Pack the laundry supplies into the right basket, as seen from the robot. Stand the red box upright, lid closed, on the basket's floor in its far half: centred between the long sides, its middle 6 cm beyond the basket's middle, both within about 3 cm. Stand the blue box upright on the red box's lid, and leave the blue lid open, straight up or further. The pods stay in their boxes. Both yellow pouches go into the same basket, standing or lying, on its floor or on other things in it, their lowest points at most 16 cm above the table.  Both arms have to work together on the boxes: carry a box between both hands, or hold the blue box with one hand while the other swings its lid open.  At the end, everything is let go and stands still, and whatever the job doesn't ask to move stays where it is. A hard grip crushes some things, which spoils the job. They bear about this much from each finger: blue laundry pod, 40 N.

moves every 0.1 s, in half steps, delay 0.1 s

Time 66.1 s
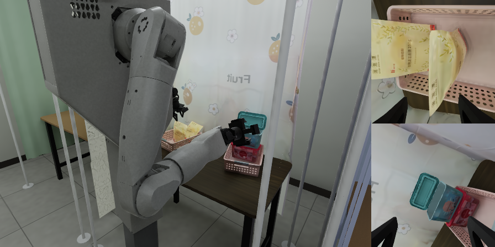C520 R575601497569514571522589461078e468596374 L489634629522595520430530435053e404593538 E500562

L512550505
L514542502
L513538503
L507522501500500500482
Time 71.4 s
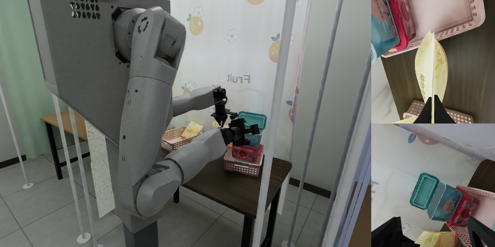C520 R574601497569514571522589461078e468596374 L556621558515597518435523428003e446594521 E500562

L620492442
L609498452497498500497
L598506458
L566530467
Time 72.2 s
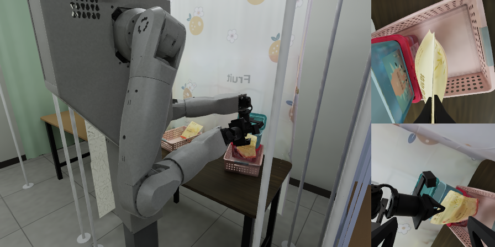C520 R574601497569514571522589461078e468596374 L586632545517597516436523427003e471583512 E500562

L496560502
L500542494
L502532486
L505514483499502502514e503496503
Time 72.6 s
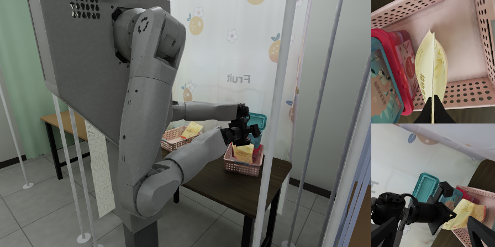C520 R574601497569514571522589461078e468596374 L584644547515597517437523426003e471584512 E500562

L503504487499502502514e502496507
L500502494499502502511
L496504499
L493506496
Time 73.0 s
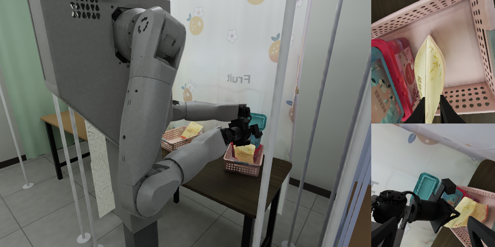C520 R574601497569514571522589461078e468596374 L586644545516597517436523427016e472583512 E500562

L494508495
L497504495499500502516
L497500495499500502516
L498500496499500502508
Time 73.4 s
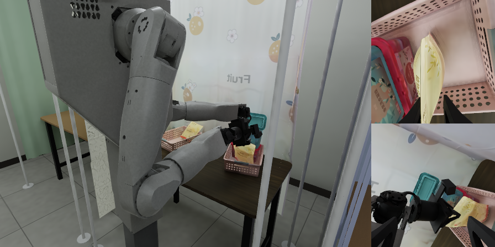C520 R574601497569514571522589461078e468596374 L586644545516597517436523427027e472583512 E500562

hold
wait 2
L497474497500500500506
L494452495500500500506
L496432499501500498508
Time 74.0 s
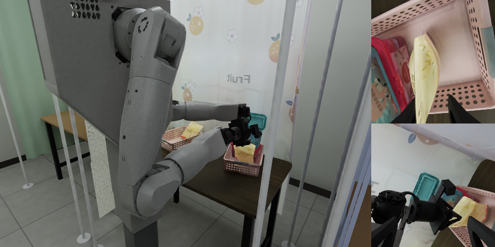C520 R574601497569514571522589461078e468596374 L584642544514598515436521426035e471583512 E500562

L496428502501500498505
L484436521503500500506
L476444537
L455470567501502498500
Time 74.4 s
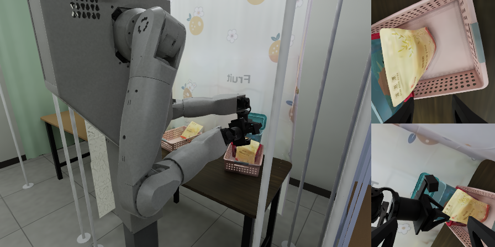C520 R574601497569514571522589461078e468596374 L582630544514598515435520427043e468584517 E500562

L439492588
L425508601500504503505
L419520602500504503505
L422518599500504503500
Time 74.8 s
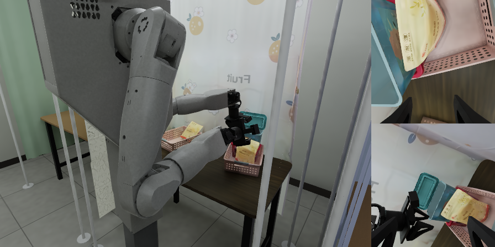C520 R574601497569514571522589461078e468596374 L571627561515598515433521429047e459587526 E500562

L422514599500504503500
L426510597
L424510599499502502500
L423512597499504502506e443494553
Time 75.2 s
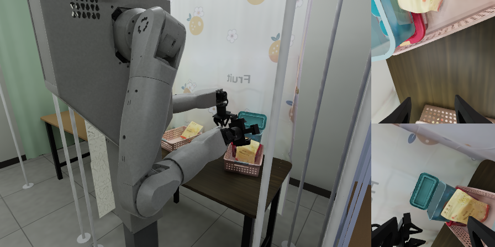C520 R575601497569514571522589461078e468596374 L557630580514598513431519430048e448588535 E500562

L423514597499504502506e443490553
L421512606500504503506
L422510604
L423512600500502503500
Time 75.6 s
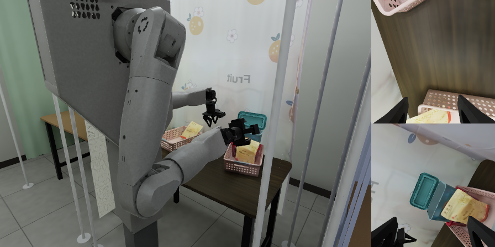C520 R575601497569514571522589461078e468596374 L543633599514598511428518433055e438587544 E500562

L424514596500504503500
L423514597500504503500
L422512599499504502500
L425510601499502502506
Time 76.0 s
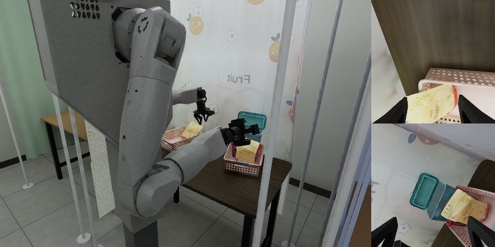C520 R575601497569514571522589461078e468596374 L528636617513599510426516435056e431584552 E500562

L427510601500502503506
L455510597500502503505
L479512594
L517516581500502500500
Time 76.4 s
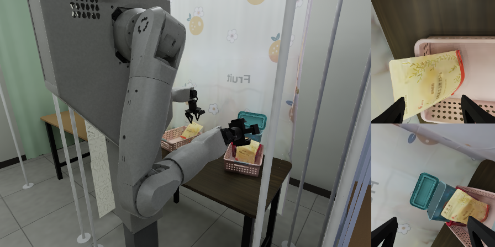C520 R575601497569514571522589461078e468596374 L515641637510599509424514436062e430579559 E500562

L532506549
L546508535
L542506528
L519504514
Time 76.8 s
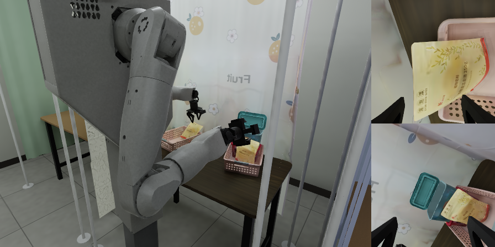C520 R574601497569514571522589461078e468596374 L519644648511599509424514437062e440571563 E500562

L514492505
L503496503
hold
hold
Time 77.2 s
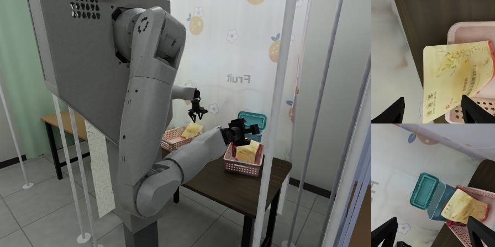C520 R574601497569514571522589461078e468596374 L522644649512599509424515437062e445568564 E500562

L497518497
L495538496
L492548493
L498546490
L502536491
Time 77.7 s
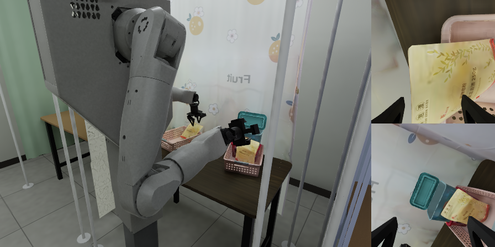C520 R574601497569514571522589461078e468596374 L519652649511599509424514437062e446568564 E500562

L504526495500502500500
L506520500
L503520500
L509504502498500499465
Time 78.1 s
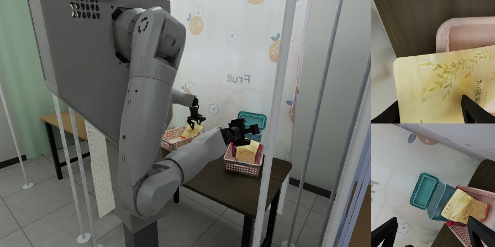C520 R574601497569514571522589461078e468596374 L519658649511599509423514437063e450567563 E500562

L514488505500500497465
L506482500503500497469
L489488485503500497482
L470494474501500496486
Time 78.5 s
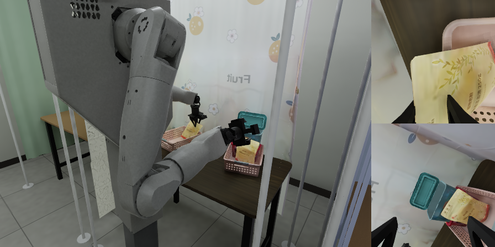C520 R574601497569514571522589461078e468596374 L521653649510599509422514439028e450567563 E500562

L455496466498500499491
L445496463499498502489
L441496459500498503490
L439504457499500502491
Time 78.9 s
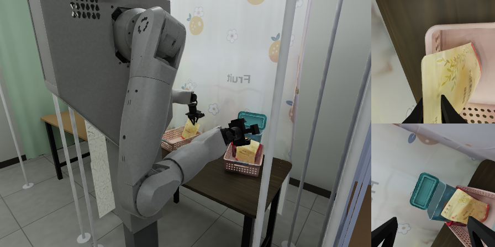C520 R574601497569514571522589461078e468596374 L516649643513599510423516438016e435576561 E500562

L438508456499500502493
L441514459497500503494
L443518458
L451518465500498503492
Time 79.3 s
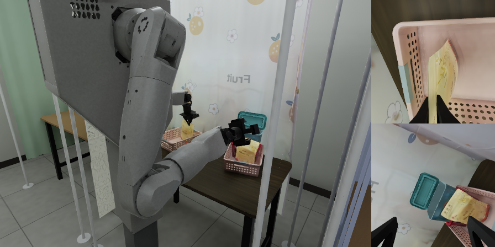C520 R575601497569514571522589461078e468596374 L505648636512599509423515439007e420582557 E500562

L458520466500500500493
L471518475
L479518484
L484486488
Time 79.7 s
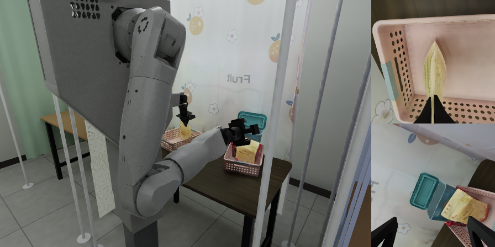C520 R575601497569514571522589461078e468596374 L500648632514599510423517439002e412584554 E500562

L486456485
L489434491
L499416504
L505402515505498497498
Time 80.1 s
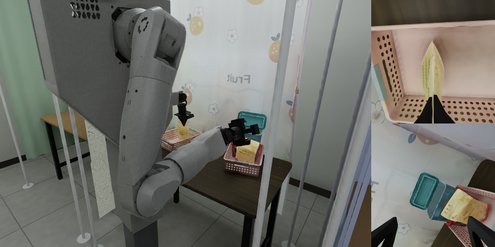C520 R575601497569514571522589461078e468596374 L497643627510599506422511439002e408584554 E500562

L504402514
L505406510
L503408508
L505436510
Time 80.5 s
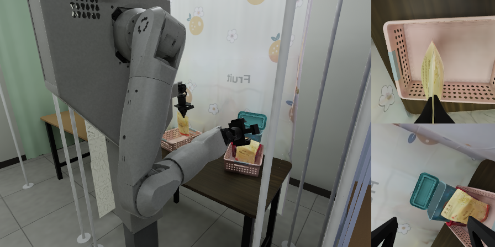C520 R575601497569514571522589461078e468596374 L496628628510599507422512438002e406582557 E500562

L506466511e494484516
L505486507e495488512
L502490504
L505488507
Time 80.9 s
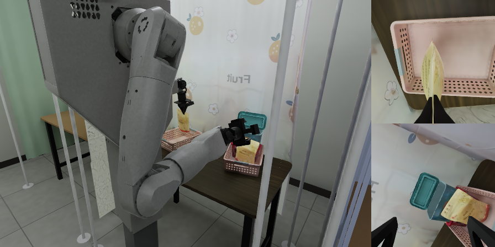C520 R575601497569514571522589461078e468596374 L496623628510599507422513438002e405580559 E500562

L503488508
L502488507
L503490505
L503492503
L502494501
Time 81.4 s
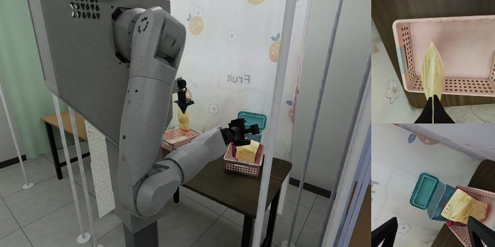C520 R575601497569514571522589461078e468596374 L497622629511599508423514438002e405580560 E500562

hold
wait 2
L532498464
L562494429500496500498
L586492405
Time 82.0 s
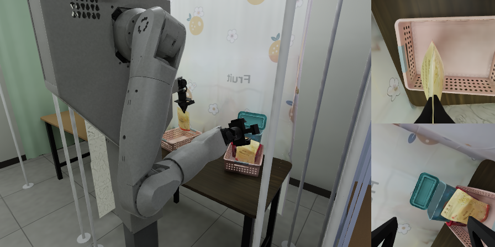C520 R574601497569514571522589461078e468596374 L498621627510599510424514437002e406580559 E500562

L596494393495500496498e540510487
L590492403497498497498e539502495
L580486418501496498498
L580484424503494500498
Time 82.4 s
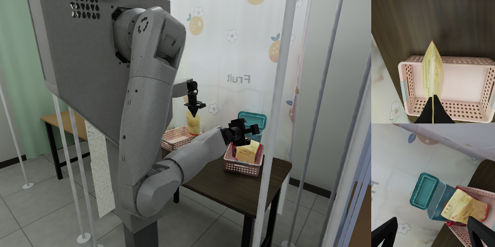C520 R575601497569514571522589461078e468596374 L516621606510599508425513435002e414583556 E500562

L585488412
L591494399497500497498e556500491
L588494402497498497498e555496495
L584492414498496499498
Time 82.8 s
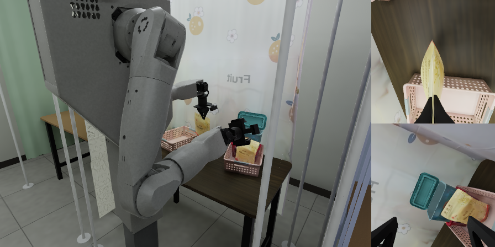C520 R575601497569514571522589461078e468596374 L531620588509599509427513433002e424584553 E500562

L583490424
L585496412501496498498
L587500398e572498470
L587502398497498500498e576496465
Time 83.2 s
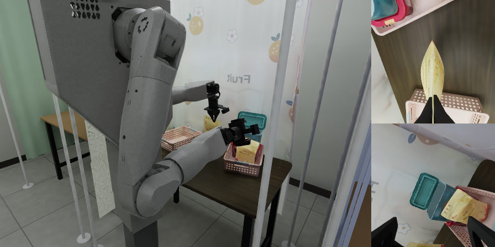C520 R575601497569514571522589461078e468596374 L546620573510599511430514430002e436584549 E500562

L585500409498496499498
L586498413
L586500405498498499498
L585504399497496500498
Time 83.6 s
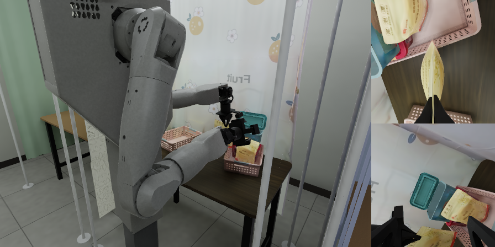C520 R574601497569514571522589461078e468596374 L562621556509599511432514428002e450584541 E500562

L587502401e584494419
L576508413498498499498e574496416
L568520416
L541546438
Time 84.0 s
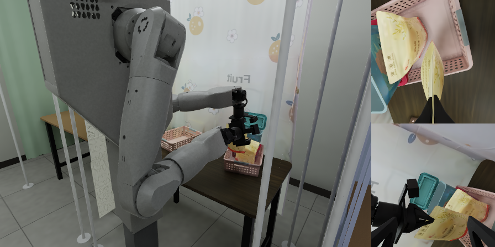C520 R574601497569514571522589461078e468596374 L577622541510599511434515426002e464583529 E500562

L519564460
L502578483
L494584492e501512450
L492576488e503510454
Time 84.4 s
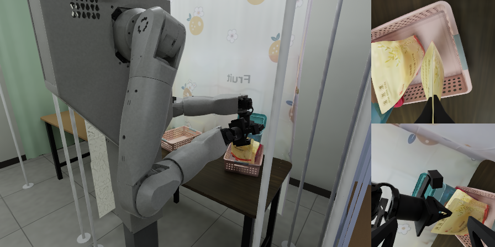C520 R575601497569514571522589461078e468596374 L582633536511599511435516426002e468583520 E500562

L496564480
L500544473
L506526484
L505512491500500500515
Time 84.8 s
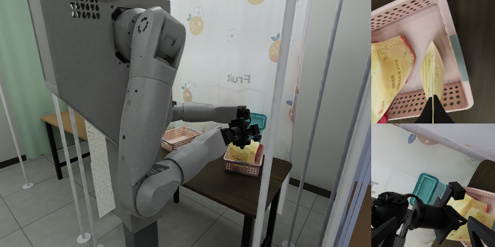C520 R575601497569514571522589461078e468596374 L580645535509599510435514426002e468585514 E500562

L501506490499500502515
L502500489499500502512
L501502490
L498504490
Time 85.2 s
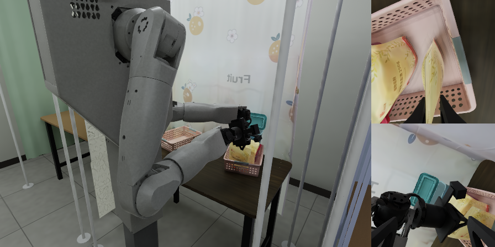C520 R575601497569514571522589461078e468596374 L581646535510599511435515426016e469585514 E500562

L498504490
L498504490
L498502493500500500515
L498498496500500500515
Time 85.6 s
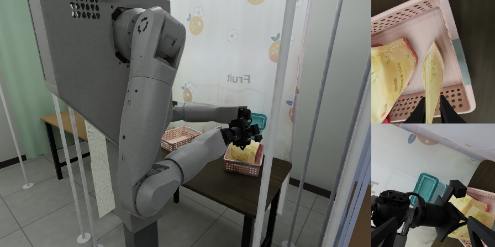C520 R575601497569514571522589461078e468596374 L582645535510599511435515426020e469585513 E500562

L498498499500500500508
hold
hold
hold
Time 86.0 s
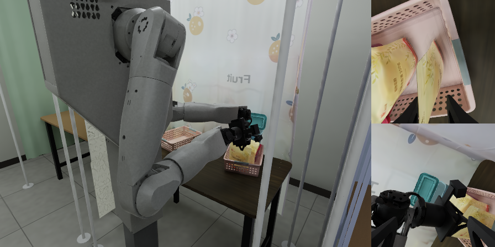C520 R575601497569514571522589461078e468596374 L582645535510599511435515426030e469585513 E500562

L497478497500500500506
L495456496500500500506
L500438497501500498507
L499436504501500498505
L499428510501500498508
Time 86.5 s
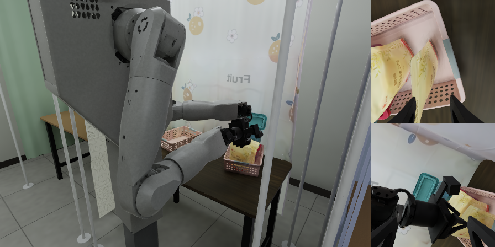C520 R575601497569514571522589461078e468596374 L580638531509599509434513426038e468585515 E500562

L502418510504500498506
L504414511504500498512
L505414510503500497510e509488514
L504446511503500497505e507494501
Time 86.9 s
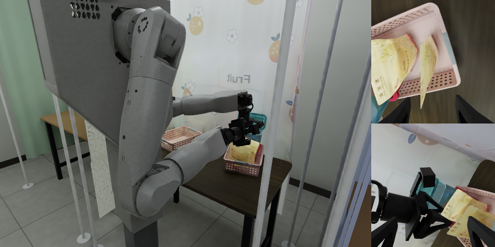C520 R575601497569514571522589461078e468596374 L580623532509599510434513426051e468583520 E500562

L505478504
L501502493
L500502494
hold
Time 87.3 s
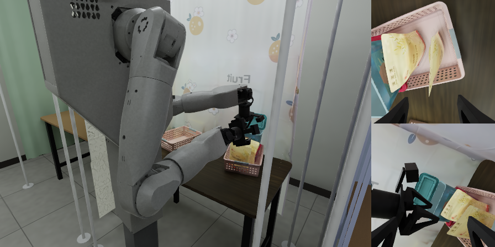C520 R575601497569514571522589461078e468596374 L580618534510599512435516426054e469583521 E500562

hold
hold
hold
hold
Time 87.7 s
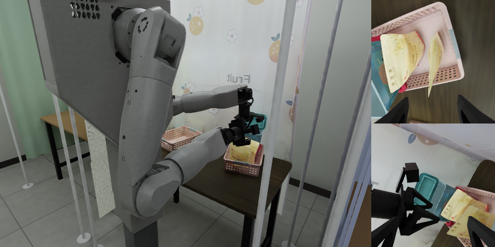C520 R575601497569514571522589461078e468596374 L580618533510599511435515426054e469583521 E500562

hold
hold
hold
hold
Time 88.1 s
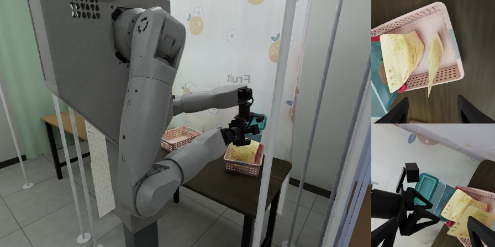C520 R575601497569514571522589461078e468596374 L580618533510599511435515426054e469583521 E500562

hold
hold
hold
hold
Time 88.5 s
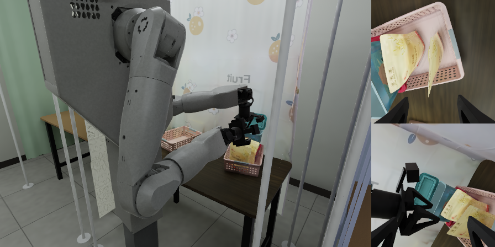C520 R575601497569514571522589461078e468596374 L580618533510599511435515426054e469583521 E500562

done
